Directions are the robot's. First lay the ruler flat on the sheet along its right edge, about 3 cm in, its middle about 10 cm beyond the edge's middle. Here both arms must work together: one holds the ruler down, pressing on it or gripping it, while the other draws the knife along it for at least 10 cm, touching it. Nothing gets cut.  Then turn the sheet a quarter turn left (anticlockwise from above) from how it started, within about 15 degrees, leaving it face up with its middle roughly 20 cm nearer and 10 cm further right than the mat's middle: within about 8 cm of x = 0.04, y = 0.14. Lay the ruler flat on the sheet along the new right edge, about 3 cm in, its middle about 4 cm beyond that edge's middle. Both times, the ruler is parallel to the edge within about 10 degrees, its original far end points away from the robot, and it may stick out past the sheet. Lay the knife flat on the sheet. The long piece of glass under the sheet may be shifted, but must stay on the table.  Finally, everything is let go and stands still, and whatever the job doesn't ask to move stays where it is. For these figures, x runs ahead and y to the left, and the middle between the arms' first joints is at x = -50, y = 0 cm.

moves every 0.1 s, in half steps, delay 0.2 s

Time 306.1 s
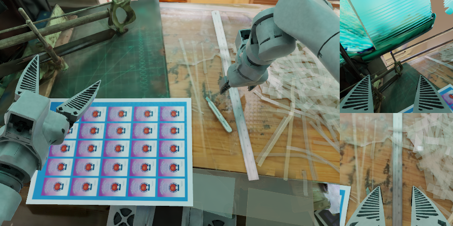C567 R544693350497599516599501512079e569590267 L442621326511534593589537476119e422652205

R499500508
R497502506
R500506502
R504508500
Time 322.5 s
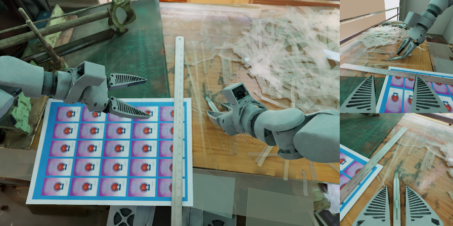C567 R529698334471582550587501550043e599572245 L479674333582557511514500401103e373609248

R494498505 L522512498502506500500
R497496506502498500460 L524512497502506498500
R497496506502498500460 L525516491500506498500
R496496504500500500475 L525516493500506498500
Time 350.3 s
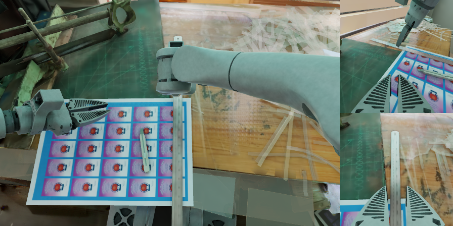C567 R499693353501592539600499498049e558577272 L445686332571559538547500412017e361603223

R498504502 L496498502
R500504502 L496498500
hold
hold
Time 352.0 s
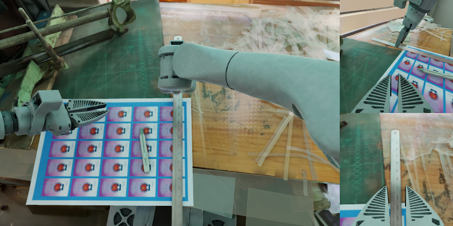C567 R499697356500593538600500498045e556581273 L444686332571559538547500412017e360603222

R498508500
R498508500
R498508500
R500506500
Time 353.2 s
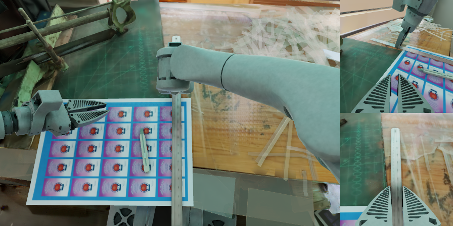C567 R498698356500593538600501499028e554583273 L444686332571559538547500412017e360603222

R500500500
R500498498
R498496498
R498494500
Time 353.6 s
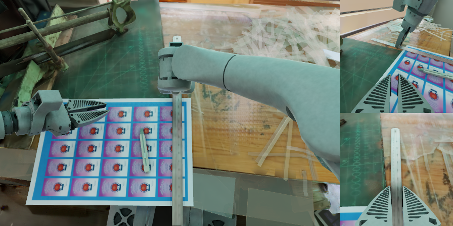C567 R498699356500593538600501498028e555583272 L444686332571559538547500412017e360603222

R496492500
R496492500
R496492500
R496492502
R494492503
R512464503500498502490
R529438505500494502490
R554450512502492502490
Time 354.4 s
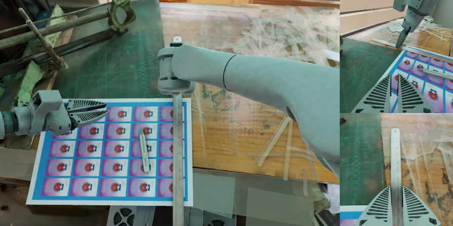C567 R499698356500593537600500499028e556582272 L444686332571559538547500412017e360603222

R568476512502488500490
R581494507502488498490
R551494506502494500490e539500486
R551494506500494500490e536506484
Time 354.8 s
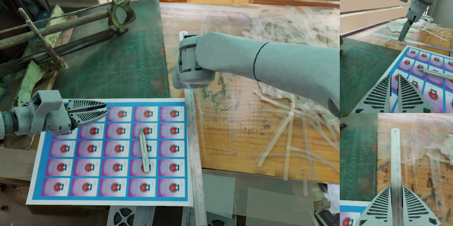C567 R509692356497593537600501506028e565576270 L444686332571559538547500412017e360603222

R561500503500490502490
R575502504500488502490
R553500504500492500490
R553496506500494500490
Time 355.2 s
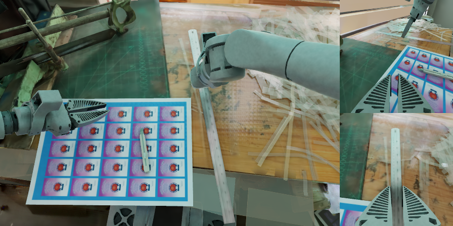C567 R521691357494592538599501513028e573576267 L444686332571559538547500412017e360603222

R565496507500490500490
R582496509500488498490
R553494508502494500490e522506485
R553496506502494500490e524510483
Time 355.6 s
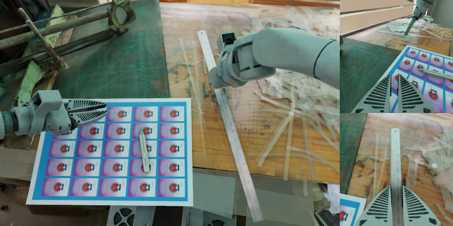C567 R534692357491593536598501521028e579575264 L444686332571559538547500412017e360603222

R561502503500490500490
R569504502498490500490
R553500502500494500490
R543500505502496500490
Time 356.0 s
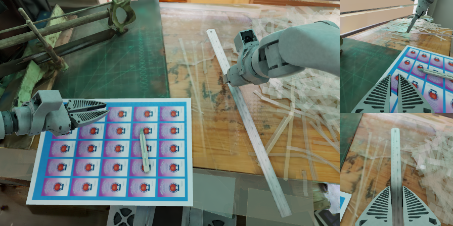C567 R544692358489593536597501526028e583575261 L444686332571559538547500412017e360603222

R539504506500494500490
R535506508
R528506503500496498490
R522508499
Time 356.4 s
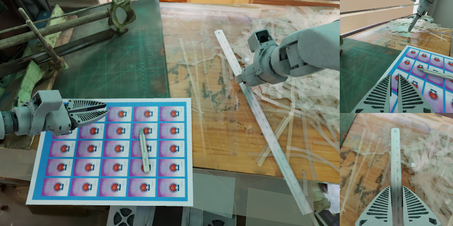C567 R552692359487592536595501530028e585576260 L444686332571559538547500412017e360603222

R518506500500496500490e507514493
R516506500e507514493
R512508499
R512504501
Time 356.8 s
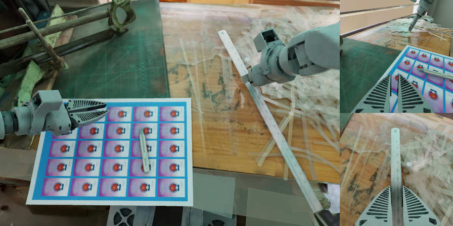C567 R556693359487593536595501532028e586577259 L444686332571559538547500412017e360603222

R512504501
R512504501500498500490
R510504501
R506502501
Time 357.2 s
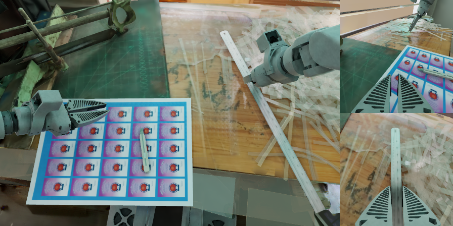C567 R558694359486593535594501533028e586578259 L444686332571559538547500412017e360603222

hold
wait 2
R504506500 L492502503500494500500
R504512500502498498490 L485504506498486500500
R504514500 L482508500498484500500
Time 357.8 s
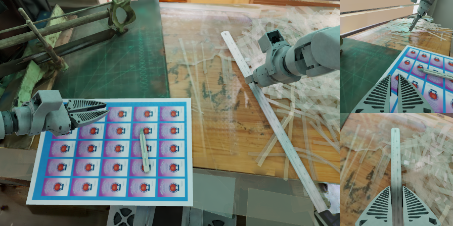C567 R559694359486593535594501533028e586578258 L444686332571559539548501412017e360603222

R504514498 L483510496498486500500
R504514500 L483512496498486498500
R504512502 L484510498498484498500
R502510502 L484510498498484498495
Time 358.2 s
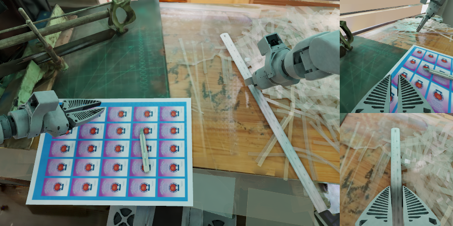C567 R559697359486593535594501534028e586579258 L440686334566559546557501418017e360602218

R500506500 L483510496496484500495
R500504500500500500519 L483510496496484500495
R500502500500500500519 L484508498498486498500e503516473
R500488500500500500518 L488508497498490498500e503518477
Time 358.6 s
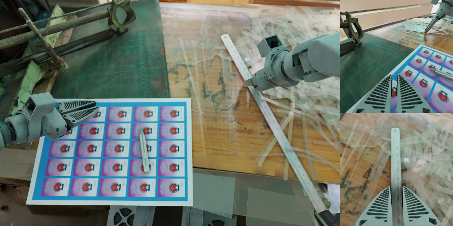C567 R559698359487593535594500534028e586580258 L435687335559560554567501426012e359604213

R498476500502500500505 L492508499498492500500
R500466502 L494504499500494500500
R500464502 L492502499500494500500
R498464502 L492504501500494500500
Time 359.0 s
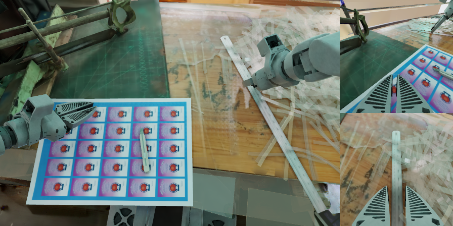C567 R559696359487592536594500534044e587579258 L434688334556560557571500429011e360606210

R498474502 L496504500
R489484495502498500496 L496502498500496498500
R481488488504496502500 L496502500
R474488487504496504500 L496502498498496498500
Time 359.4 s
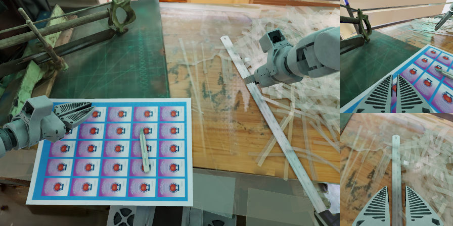C567 R559692358487592536594500534044e588576257 L432689335554560559573501432011e360606208

R479488488506498501500 L496500500498494500500
R479488488506498501500e520504480 L496502500
R476488487506496503500e520506480 L498502498500496498500
R478492482504496502500 L496502500500494498500
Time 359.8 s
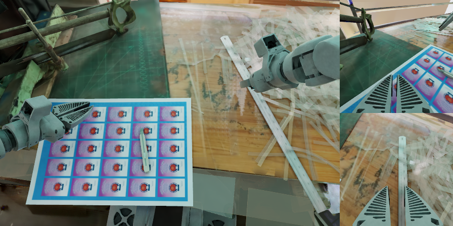C567 R554690355485591538593500537040e592575254 L431689335552560560575501434011e360607207

R485496488
R483494492504498502495 L500500498
R477492491506498503495 L496500500500496500500
R476494487506496503500 L496502500
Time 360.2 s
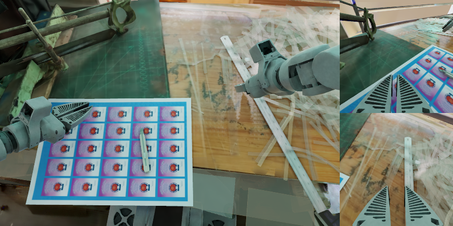C567 R550690351483590540592500539039e595575251 L430689335551560562577501436011e360608206

R478496486506496501500 L498502498498496498500
R481496488506496501500 L496502500498496498500
R478494486504496502500 L496502500500496498500
R478494486504498502500 L496500500500496498500
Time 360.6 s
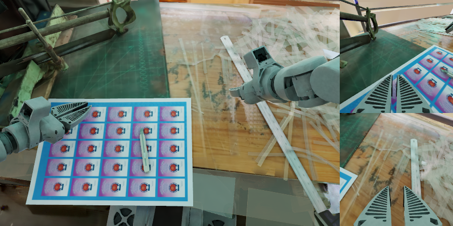C567 R545689348480588543591500542035e597575248 L429689335549560563578501438011e360608206

R479496488506498501500e512512485 L496500500500496500500
R478496486506496501495e512514483 L498500500500496500500
R476498485504496504495 L498502498500496498500
R476498485504496504500 L496502500500494498500
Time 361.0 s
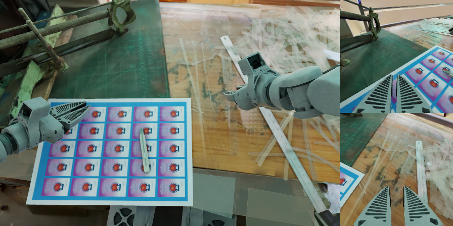C567 R541689345478587545590500544034e599576245 L428689336548560564580501440011e361609205

R474496487506496503500 L496500500
R474498485506496501500 L498500500498496498500
R476500483504498502500 L498502500
R478500482504498502500 L498500500500496500500
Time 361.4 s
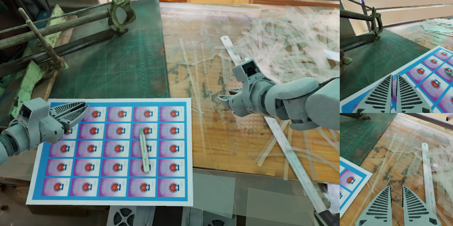C567 R535689342475585547588500547030e601578242 L427690336546560566582500442011e361609204

R478500482504496502500 L496498502500494500500
R478502482504496504494 L496500500
R478502482504496504494 L496502500500496498500
R478502482504496502500 L496502500
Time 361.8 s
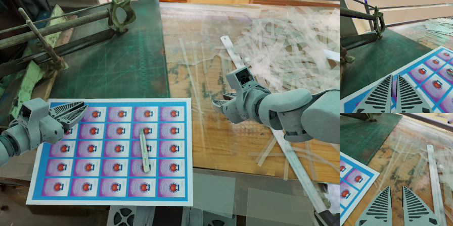C567 R530688338473583549587500549029e602579240 L426690336544560567583501445011e361610203

R478500482504496502500 L496502500500496498500
R478500482504498502500 L496500502500496500500
R478500482504498504500 L498500500500496500500
R476502483504496504500e506518485 L498502500500496498500
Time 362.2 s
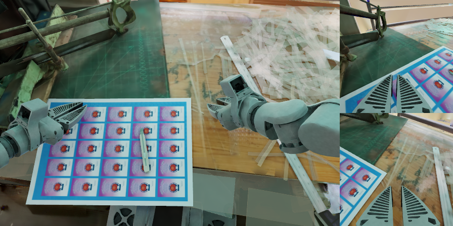C567 R525688335470581551586500552023e603580238 L425690336542560568585501447011e361611202

R478502482504496502500 L496502500500494498500
R478500480504496502495 L496504500500496498496
R476498483504496504495 L500508498498498498496
R476500485504498504500 L498510498
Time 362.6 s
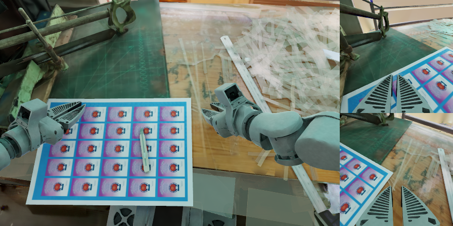C567 R521689331467579552584500554022e604582236 L424691337540560569586501449009e362612201

R478502482504498502500 L498510500500496500500
R476502481504496502500 L498508502e507514495
R476500481504496504500 L500506502
R478502482504496504500 L500506502500498498500
